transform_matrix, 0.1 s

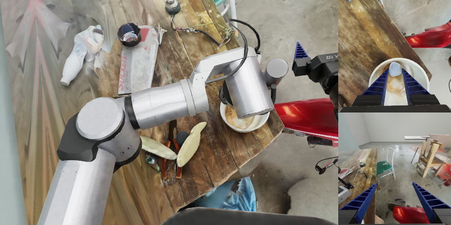R 542 -230 191, 96 12 -27, 13 -99 1, 103. L 461 -65 28, 33 -9 -94, -26 -97 0, 40. Camera 144 -2 714, 38 20 -90, 8 -98 -18
right matrix: 0.262 0.127 0.957 0.542 0.042 -0.992 0.120 -0.230 0.964 0.009 -0.266 0.191; gripper: 0.103
left matrix: 0.909 -0.256 0.329 0.461 -0.241 -0.967 -0.086 -0.065 0.340 -0.001 -0.940 0.028; gripper: 0.040

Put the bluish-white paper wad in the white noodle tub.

left matrix: 0.910 -0.255 0.328 0.462 -0.240 -0.967 -0.085 -0.065 0.339 -0.001 -0.941 0.028; gripper: 0.041
